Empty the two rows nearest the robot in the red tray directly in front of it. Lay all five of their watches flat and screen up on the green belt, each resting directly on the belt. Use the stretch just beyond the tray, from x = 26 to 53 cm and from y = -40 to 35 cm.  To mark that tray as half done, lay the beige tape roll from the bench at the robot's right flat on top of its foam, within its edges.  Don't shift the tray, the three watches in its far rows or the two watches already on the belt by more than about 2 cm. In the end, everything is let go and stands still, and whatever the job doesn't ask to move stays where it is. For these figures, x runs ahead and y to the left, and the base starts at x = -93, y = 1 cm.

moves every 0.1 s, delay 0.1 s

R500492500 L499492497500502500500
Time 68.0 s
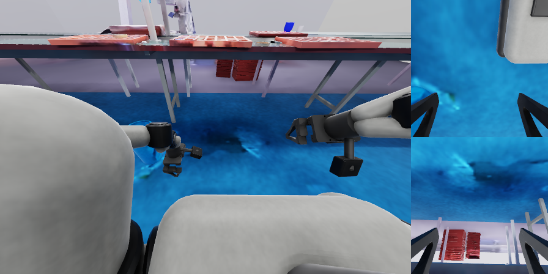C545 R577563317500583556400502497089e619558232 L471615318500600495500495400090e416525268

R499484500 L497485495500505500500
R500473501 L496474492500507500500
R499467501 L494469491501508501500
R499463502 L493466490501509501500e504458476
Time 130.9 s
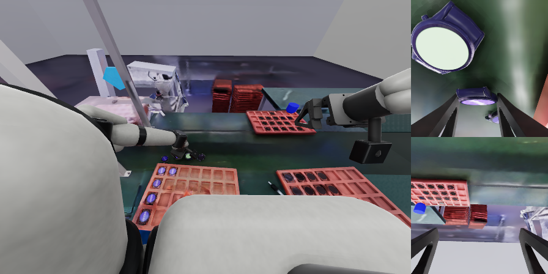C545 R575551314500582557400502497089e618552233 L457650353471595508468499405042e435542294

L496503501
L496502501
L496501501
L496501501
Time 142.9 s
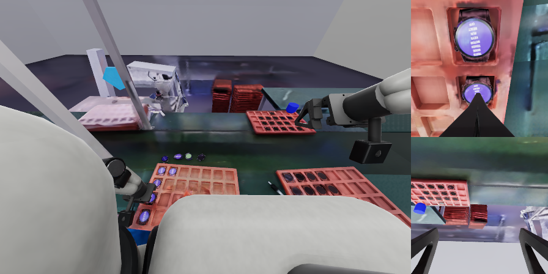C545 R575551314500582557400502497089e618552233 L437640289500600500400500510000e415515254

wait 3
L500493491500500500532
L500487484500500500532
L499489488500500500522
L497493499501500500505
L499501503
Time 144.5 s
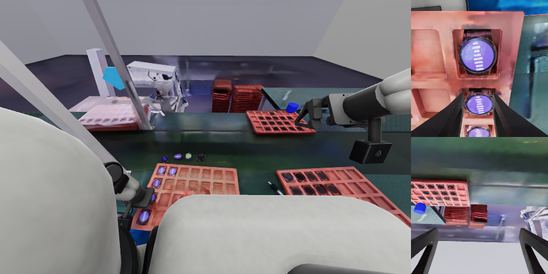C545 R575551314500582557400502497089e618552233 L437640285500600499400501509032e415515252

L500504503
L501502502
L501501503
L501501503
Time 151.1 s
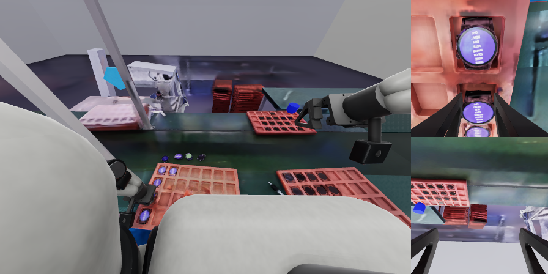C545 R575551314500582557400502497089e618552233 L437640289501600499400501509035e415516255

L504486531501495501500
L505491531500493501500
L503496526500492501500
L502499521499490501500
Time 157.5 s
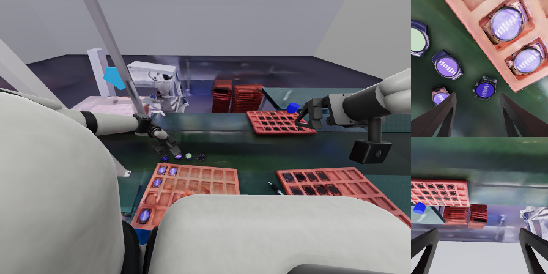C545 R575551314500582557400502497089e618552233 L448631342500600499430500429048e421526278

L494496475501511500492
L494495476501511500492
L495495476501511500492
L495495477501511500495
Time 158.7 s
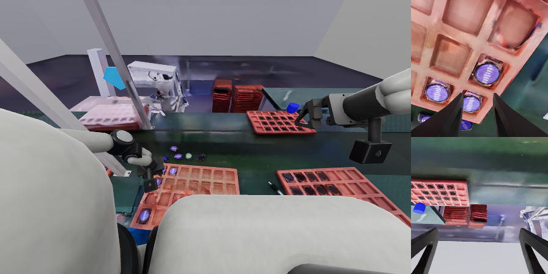C545 R575551314500582557400502497089e618552233 L442631309500600499404500471033e416516260

L495496475501511500500
L496496475501511500500
L496496476501510499500
L496496476500509499500
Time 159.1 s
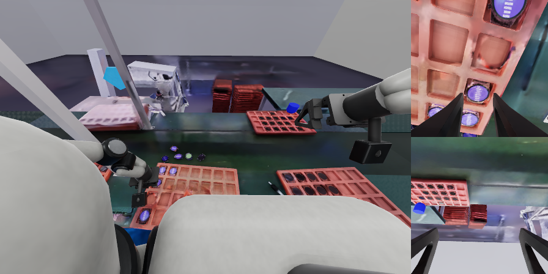C545 R575551314500582557400502497089e618552233 L440631298500600499401500487033e416513253

L494496472500510500500
L494496468501511500500
L494496466501510499500
L494497467500507499500
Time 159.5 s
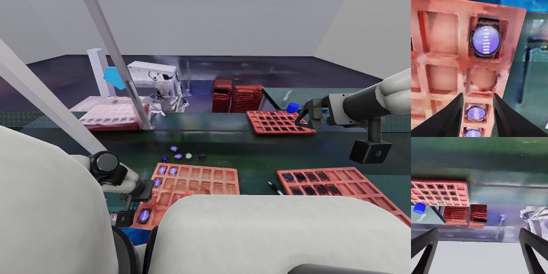C545 R575551314500582557400502497089e618552233 L438631286500600499400500501033e416511245

L494498468501505500500
L495499468501505500500
L497498482
L497503490
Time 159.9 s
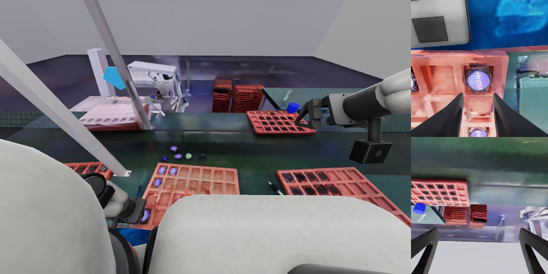C545 R575551314500582557400502497089e618552233 L435632271500600498400500509033e417509235

L498508490
L499510485
L500511492
L498511500
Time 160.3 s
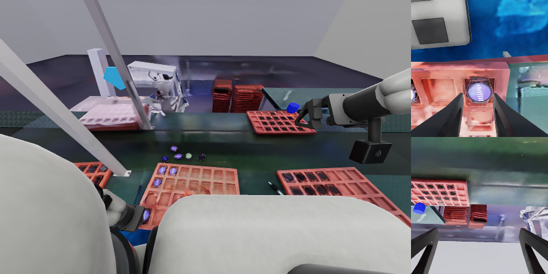C545 R575551314500582557400502497089e618552233 L435635268500600501400500509033e416509235

L499511501
L500508502
L499505501
L500504502e495505503
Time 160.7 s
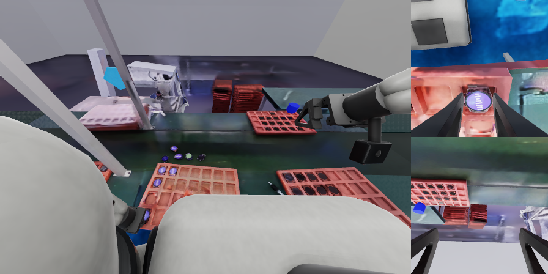C545 R575551314500582557400502497089e618552233 L435639268501600500400501510033e415511239

L500504503e495505503
L500505495
L500507489497499500500
L498505500
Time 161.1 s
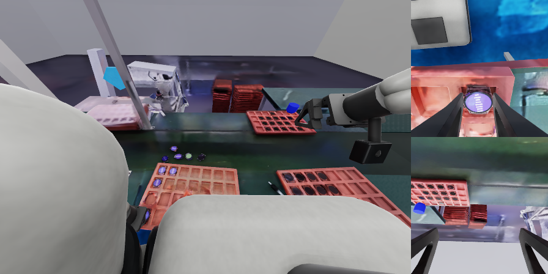C545 R575551314500582557400502497089e618552233 L436640269501600500400501510033e414513240

L499503502
L498502502
L498500502
L498500502
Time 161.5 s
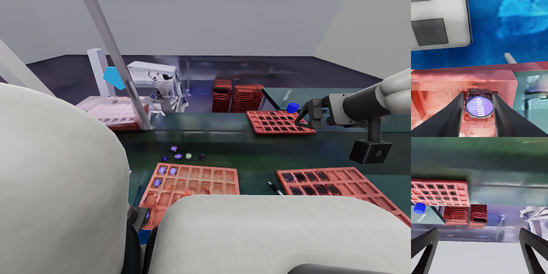C545 R575551314500582557400502497089e618552233 L436641269501600500401501510033e414513241

L498500502
L498499502
L499499502
hold
hold
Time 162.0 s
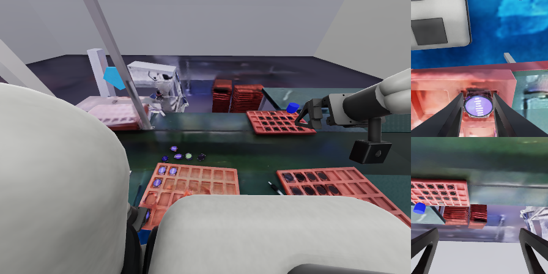C545 R575551314500582557400502497089e618552233 L436642269501600500400501510033e414513242

hold
L500502503
L500504505
L501503503
L501503500
L500503500
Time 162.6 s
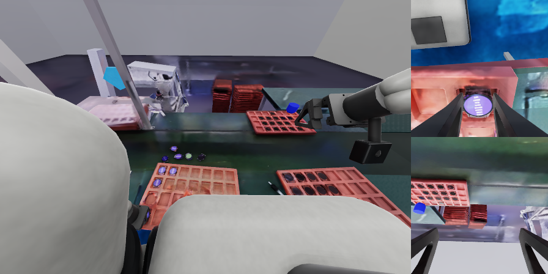C545 R575551314500582557400502497089e618552233 L435643270501600500400501510033e414514243

L500503500500500500506
L501502501500500500506
L501502500
L501502500
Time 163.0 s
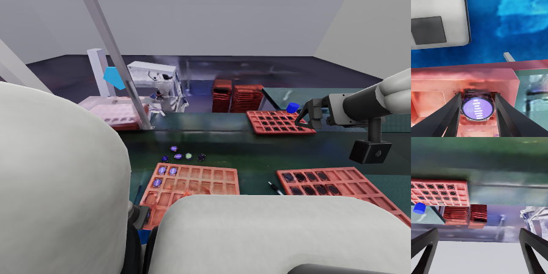C545 R575551314500582557400502497089e618552233 L436644271501600500400501510038e414515245

L500502500
L500502501
hold
hold
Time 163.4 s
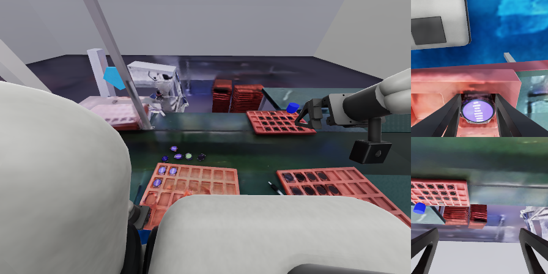C545 R575551314500582557400502497089e618552233 L436645271501600500400501510038e413516246

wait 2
L500500500500500500495
L500500501500500500495
L500499501500500500495
L500499500500501500506
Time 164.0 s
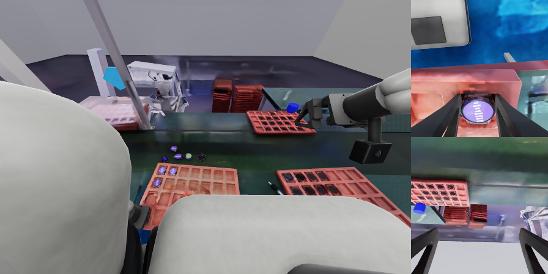C545 R575551314500582557400502497089e618552233 L436645271501600500400501509038e413516246

hold
L501498500
L501496500
L501493500
L499491499
L500488501
L500487500
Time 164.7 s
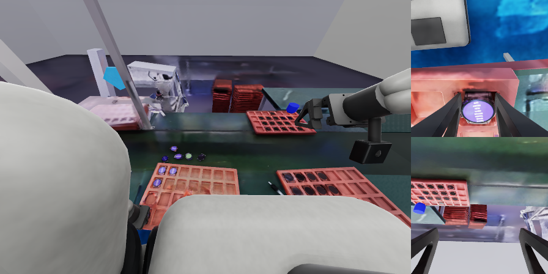C545 R575551314500582557400502497089e618552233 L435644271500600499400500510038e414515245

L502484504
L503482508
L507484521501498500500
L510486532501497500500
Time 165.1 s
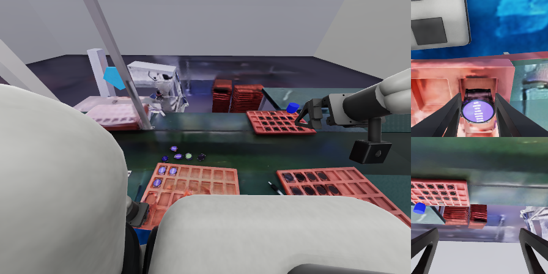C545 R575551314500582557400502497089e618552233 L436638274500600499400500508038e414513243

L513491535501495500500
L514495535501493499500
L513497533500492499500
L506499520499495500500
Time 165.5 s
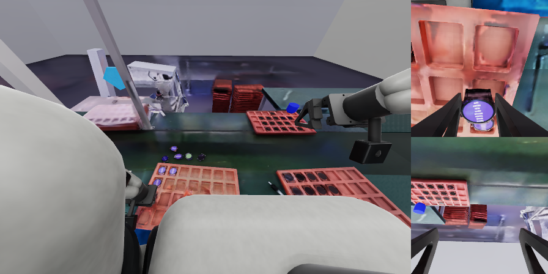C545 R575551314500582557400502497089e618552233 L441635290501600501400501499038e414515249

L509500518499493500500
L510501523499489500500
L512500534500488500500
L509500521500493500500
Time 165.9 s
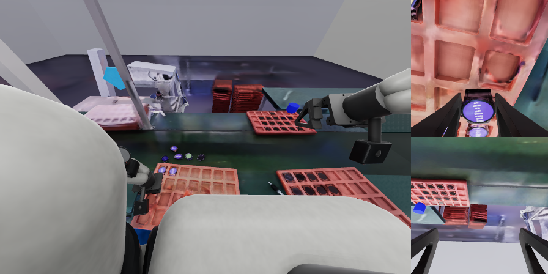C545 R575551314500582557400502497089e618552233 L445635301500600500401500485038e414518255

L508501515499494500500
L507501518499491500500
L509499527501490500500
L510499526500490500500
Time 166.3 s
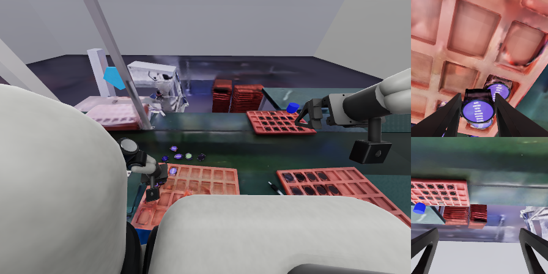C545 R575551314500582557400502497089e618552233 L449635309500600501404500473038e414521261

L509501523499490500500
L509501525500489500500
L510500524500489499500
L510500524499490499500
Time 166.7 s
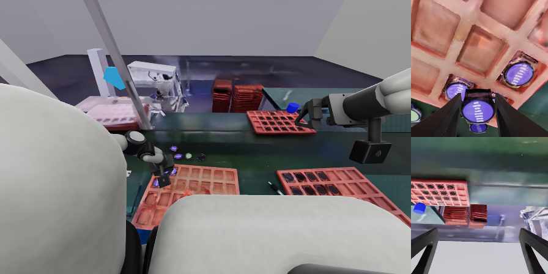C545 R575551314500582557400502497089e618552233 L452635320501600500409501458038e416524268

L509500524499490500500
L510500525500490500500
L510501524500490500500
L510501524500490500500
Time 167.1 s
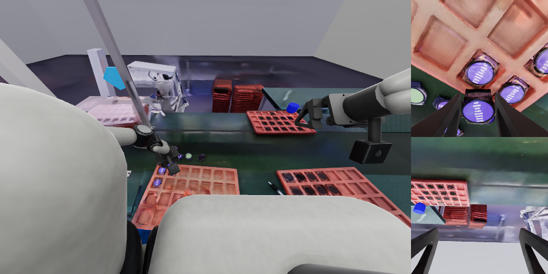C545 R575551314500582557400502497089e618552233 L455635330500600500416501446038e418528273

L511500527499490500500
L512500531499489500500
L513500534500489500500
L510501519500494499500
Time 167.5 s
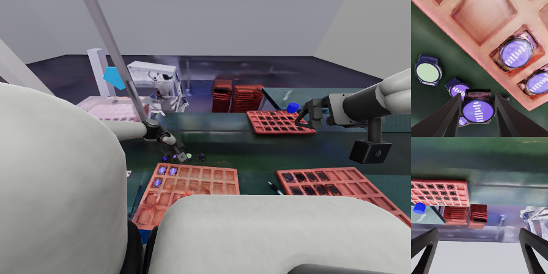C545 R575551314500582557400502497089e618552233 L460635344500600500427500432038e421533280

L510502518500495499500
L509502525499493500500
L512501534500492500500
L513500520500497499500
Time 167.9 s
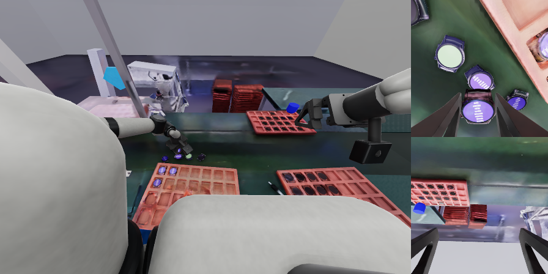C545 R575551314500582557400502497089e618552233 L463635355500600501434501425037e426538287

L511508517
L507513521
L509514524
L512509515
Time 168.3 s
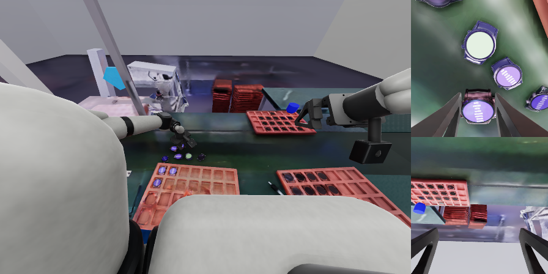C545 R575551314500582557400502497089e618552233 L467639364501600501435501424037e432544292

L507512506
L501515500
L498515498
L500512499
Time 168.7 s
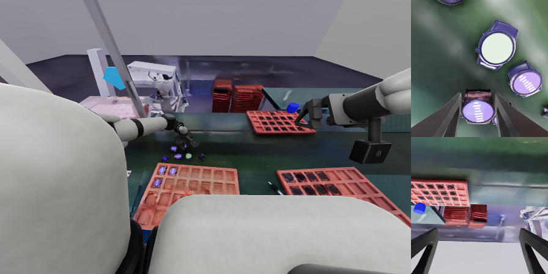C545 R575551314500582557400502497089e618552233 L468644366500600499434500425037e435548295

L502508501
L501504501
L500504500
L500504501
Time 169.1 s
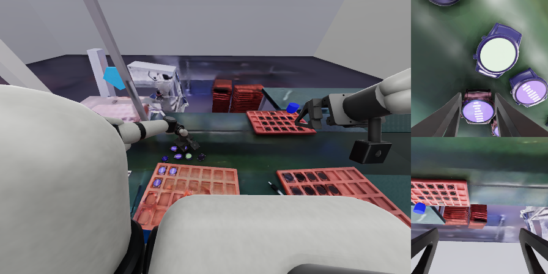C545 R575551314500582557400502497089e618552233 L468647365500600499434500425037e437550295

L500504501
L501504500
L500504501
L500504501
